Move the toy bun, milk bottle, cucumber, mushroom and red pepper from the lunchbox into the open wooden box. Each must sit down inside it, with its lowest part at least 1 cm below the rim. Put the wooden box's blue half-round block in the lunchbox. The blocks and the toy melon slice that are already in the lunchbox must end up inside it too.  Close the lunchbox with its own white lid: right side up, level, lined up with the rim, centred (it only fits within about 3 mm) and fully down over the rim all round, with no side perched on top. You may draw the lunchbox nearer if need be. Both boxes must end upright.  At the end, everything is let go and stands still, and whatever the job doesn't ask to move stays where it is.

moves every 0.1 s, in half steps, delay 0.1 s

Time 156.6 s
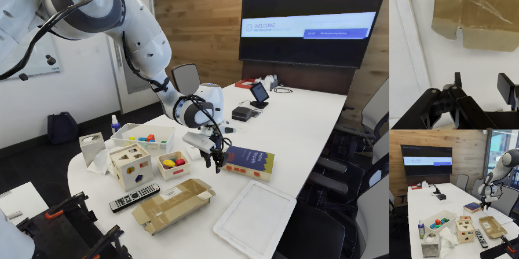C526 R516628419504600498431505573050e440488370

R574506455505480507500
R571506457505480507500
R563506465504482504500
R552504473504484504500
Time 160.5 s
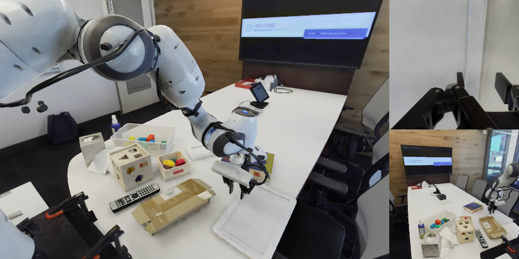C526 R535647404500600500421501562044e455506361

R516552513
R514548512
R513544513
R513536513
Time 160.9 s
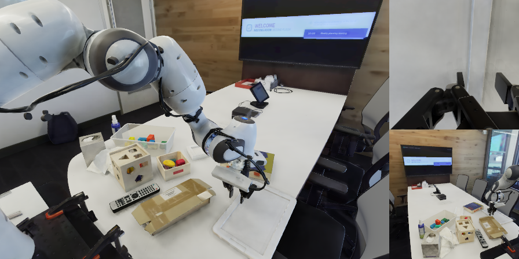C526 R535652404501600500421501562044e456511361

R512534513
R512532511
R507528508
R503522504
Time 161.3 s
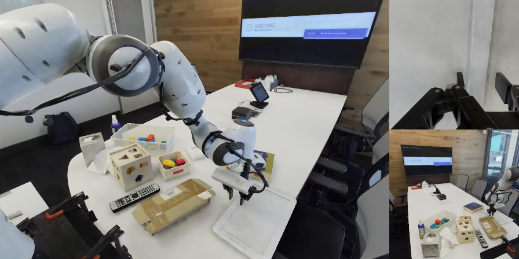C526 R535654404501600500421501562044e457513361

R501518503
R501516503
R500514504
R500514504
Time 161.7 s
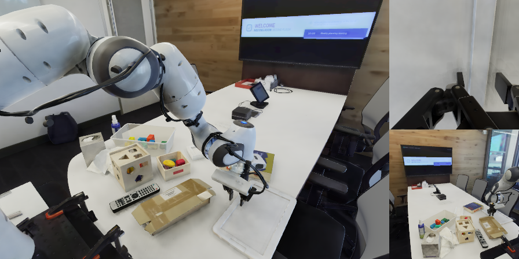C526 R536655404501600500421501562044e457513361

R500514504
R500514504
R503512504
R504506504
R506502505
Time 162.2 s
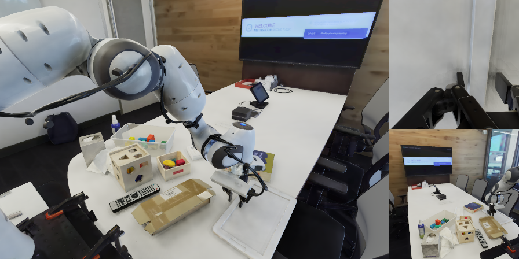C526 R535657403501600500421500562044e457514361

R506500505
R504500506
hold
hold
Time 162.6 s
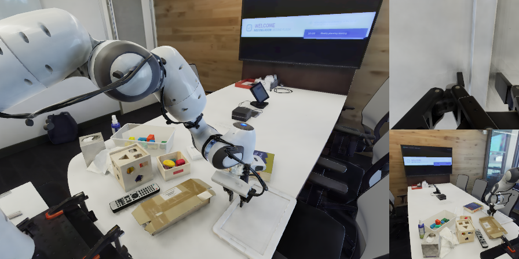C526 R536657404501600501422500563044e457515361

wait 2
R496500498
R496500498
R496500498
R496500498
R496500498
R496500498
R496500498497498501460
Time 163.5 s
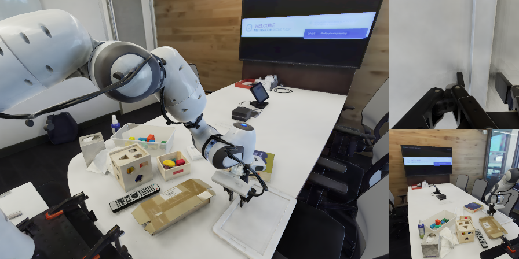C526 R536657404501600501422500563044e457515361

R496500498497498501460
R496500498499498502460
R495502497499500502470
R496502496499500502477
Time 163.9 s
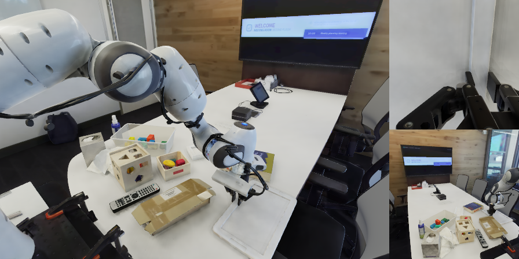C526 R536656405501600501422500563023e457515361

R496502496499500502477
R496502496499500502477
R497502496
R497502496
R497502496
R497502496
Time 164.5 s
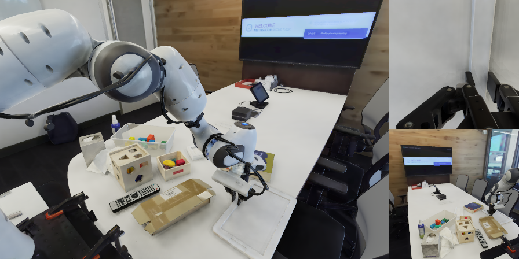C526 R536656405500600501422500563023e457515361

R488480492
R479458485496500503490
R479422485
R480386486
R488352492
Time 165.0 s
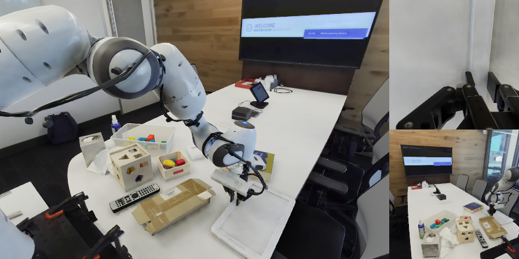C526 R534654403498600500422499563023e457512361

R493330492
R493324492
R494324490
R501352494498498495490
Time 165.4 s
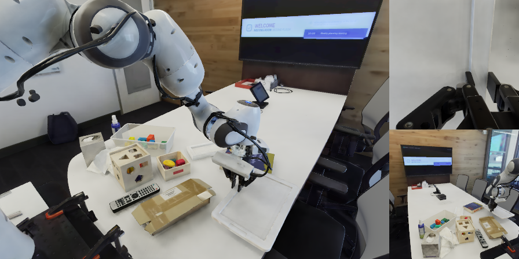C526 R534635404497600500422498563023e454498360

R509376500501498494490
R508418497499498493490
R504450496499498493490
R502472492498498495490
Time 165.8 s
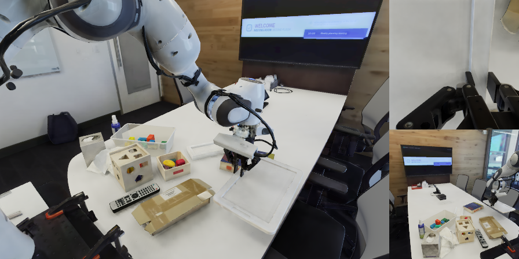C526 R535620405498600501422498563023e450488358

R500478491498498495490
R504478493498498495490
R505476494499498493490
R506476496499498493490
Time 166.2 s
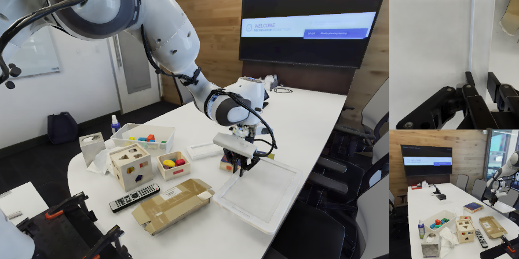C526 R535619405498600501422498563023e450487357

R504480496499498493490
R504488497
R502498496
R501504498
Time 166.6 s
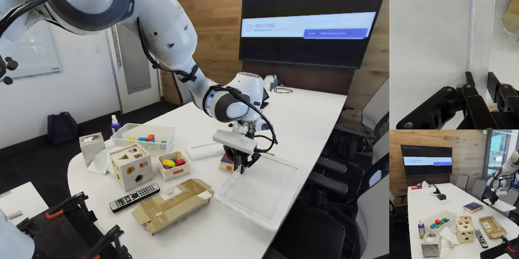C526 R535616404500600501422500562023e449485357

R503506499
R504504502
R504502502
R505502503
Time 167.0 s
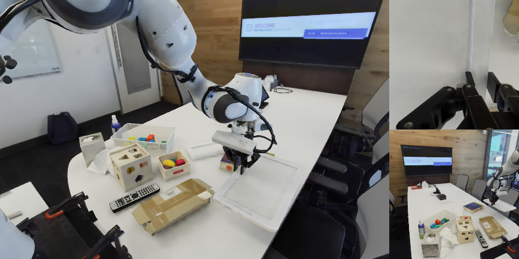C526 R535616404501600500422500562023e448485357

R504502502
R504502502
R504502502
R504502502
R498504513500496500490e503506504
R482508540499480502490e499508511
R454512582501456503490e493512523
R418518631501428503490e485518537
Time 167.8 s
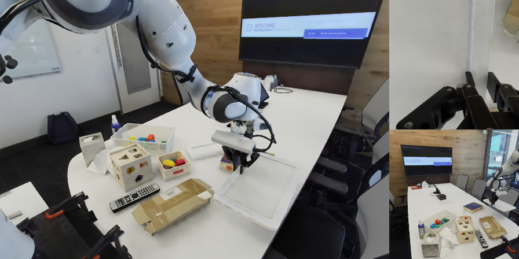C526 R534617406501600500419501559023e448485358

R385524670501404503490e479524550
R355528698501384503490e473528558
R332528713503368504490e467534564
R313526715505358503490e465536565
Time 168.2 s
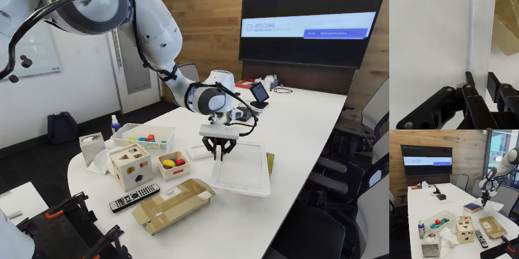C526 R515619430501600500401501517023e443486365

R296522708505352503490e460536565
R286516697506350501490e458536561
R283510680509354500490e457534559
R290504658509362500490e458534553
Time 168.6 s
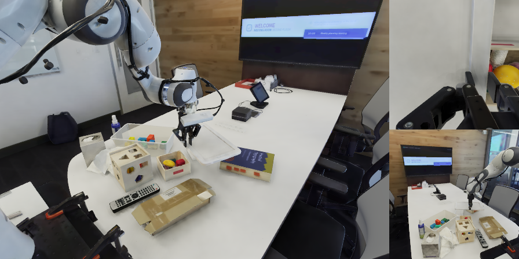C526 R482621462500600502416501446023e436489374

R308500636509376500490e461532545
R334498611509392500490e468530537
R373498583507414499490e477528528
R418500555504440500490e488524519
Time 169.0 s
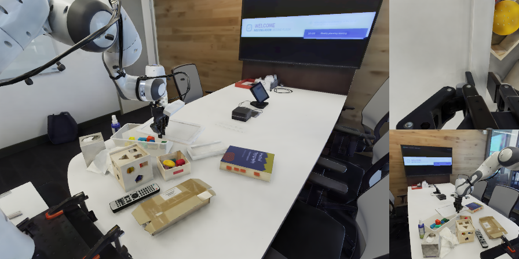C526 R450620482499600506462505408023e428491381

R464504531502464501490e499520511
R492504516501480503490
R507506508500488504490
R505504507500492504490
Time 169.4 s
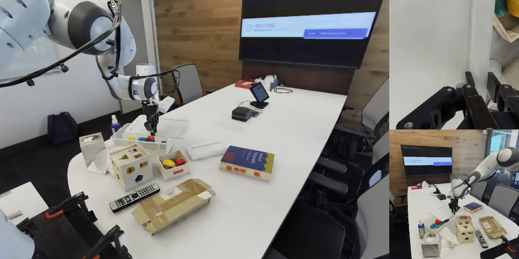C526 R442620487500600507479507403023e426492383

R506504505500494504490
R504504506500494504490
R500502504500496504490
R498502504
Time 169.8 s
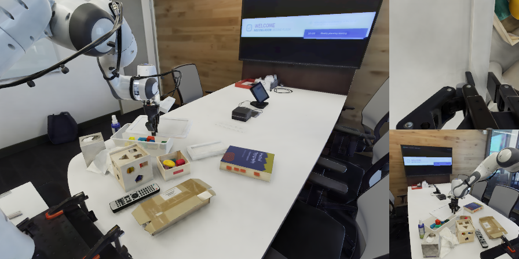C526 R443620487499600508481507402023e427493383

R496500503
hold
R496500500
hold
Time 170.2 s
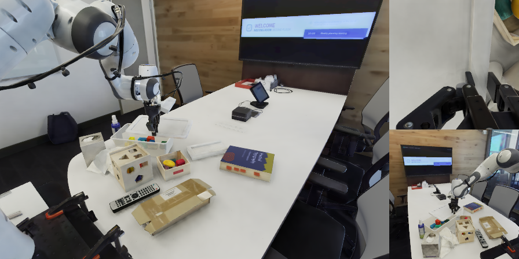C526 R443620488498600508482507402023e427494383

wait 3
R473498495
R448496492501502498490
R421500496
R410502497
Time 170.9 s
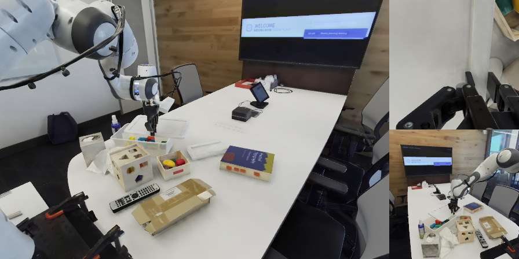C526 R440621488497600507483507402023e427494384

R418498499504504496490
R435500501504504496490
R453502499505504494490
R470504498505506494490
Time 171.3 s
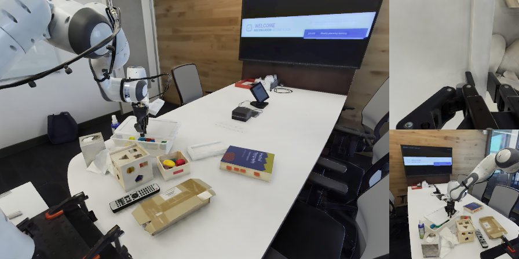C526 R426623489495600508483507402023e423494386

R479504498505506494490
R487504498504504493490
R491506495504504493490
R494510495504504493490
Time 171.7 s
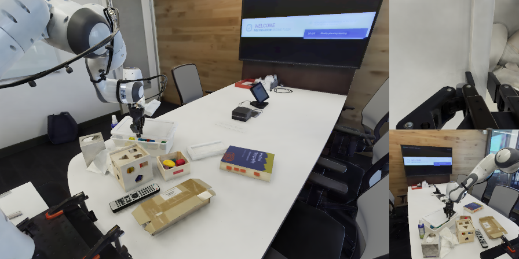C526 R422623490495600508483507402023e421494387

R495512493503504495490
R495516493503504495490
R495518493502504496490
R496514496503504495490
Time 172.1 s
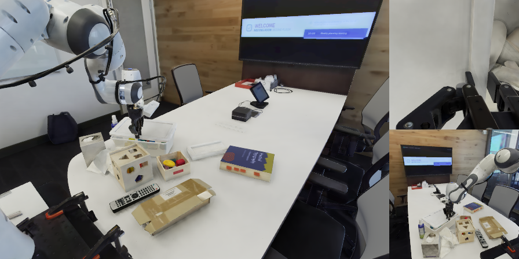C526 R420625489495600508483507402023e421494387

R499510497503504495490
R500506500504504496490
R503502499505504494490
R503502499505504494490
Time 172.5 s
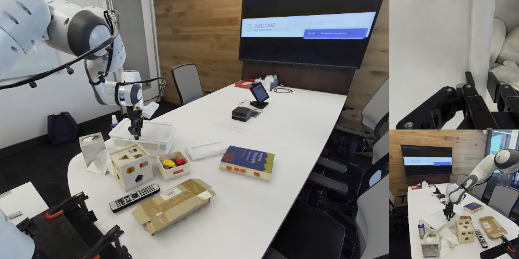C526 R419626489494600507483506402023e421495387

R503502499503504495490
R504502497503502495490
R504498497
R504496497
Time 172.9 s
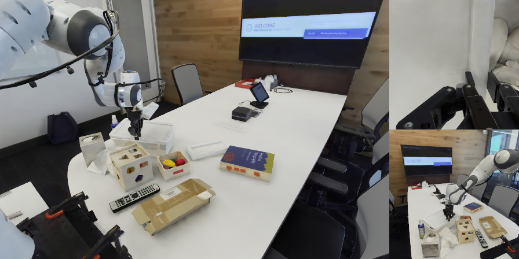C526 R419627489495599509482508402023e420495387

R504494496
R503492495
R502492496
R502494496
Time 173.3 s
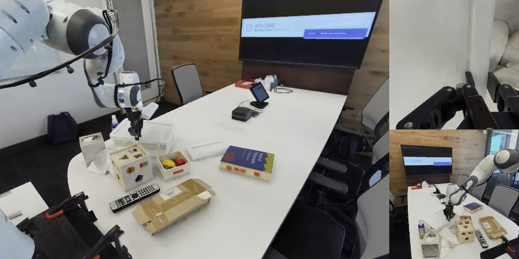C526 R420627489497599510482509402023e420494387

hold
hold
hold
R498508499
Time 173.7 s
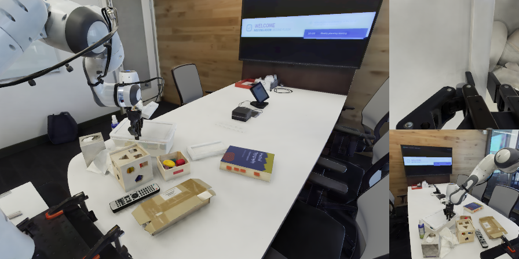C526 R420626489497599510482509402023e420494387

R499512502
R499516502
R498520504
R497524505
R496526507
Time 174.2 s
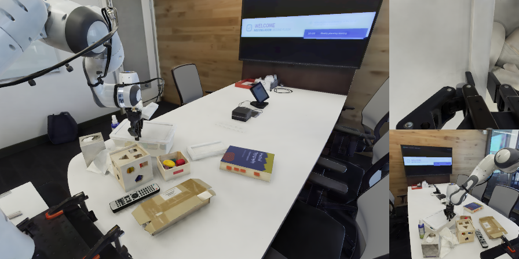C526 R420627488497600509482508402023e420494387

R490524511
R487522512
R482518513
R482516513
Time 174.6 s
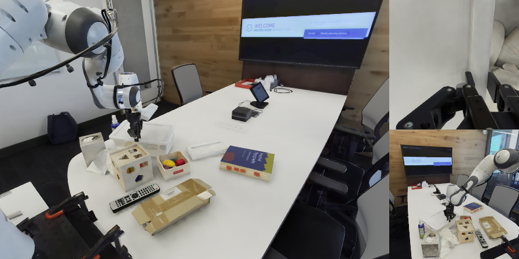C526 R419628487497600509482508402023e419494387

R482516513
R485516512500502500490
R489518512501502498490
R492520512500500496490
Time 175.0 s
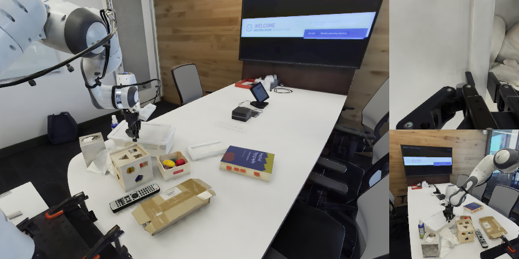C526 R417629488497600508482508402023e418494388

R494522512501500494490
R493522514
R495522524
R496524534
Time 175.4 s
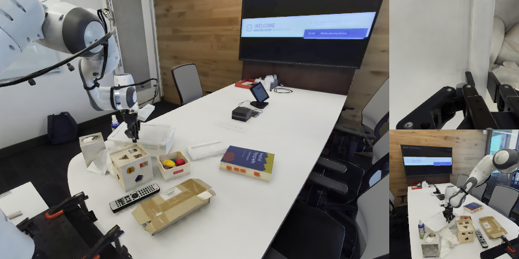C526 R417630487501600508482508402023e416495389

R496522534
R499522538
R500522536
R501522534496500503490
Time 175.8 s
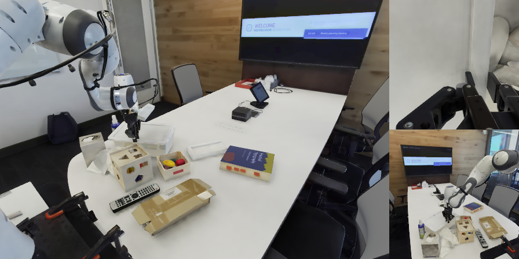C526 R417630489501600509482509402023e416496390

R500520531493500505490
R500520527488498505490
R498518526487498507490
R496518525487498507490
